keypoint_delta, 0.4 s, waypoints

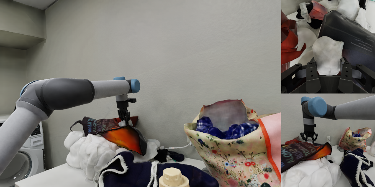R -112 198 1112, 6 99 11, 53 6 -84, 41. Camera 444, 0 1 100, 100 6 0

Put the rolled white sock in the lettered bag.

R502499499489499514506502488
